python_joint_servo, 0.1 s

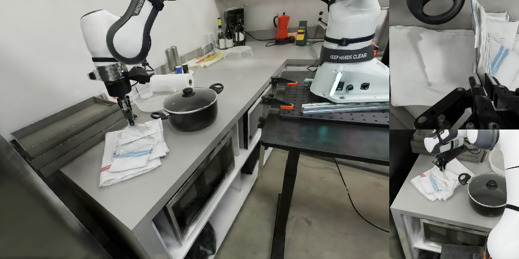R joints 16 49 13 -90 -14 139 -13, 627 323 139, 2 3 -100, -74 67 0, 9. Camera 112 721 459, 45 -70 -55, -88 -43 -17
arm.servo_j([0.272, 0.849, 0.226, -1.575, -0.250, 2.435, -0.226])
arm.gripper.move(0.009)

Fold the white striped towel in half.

arm.servo_j([0.276, 0.795, 0.218, -1.641, -0.244, 2.416, -0.196])
arm.gripper.move(0.000)
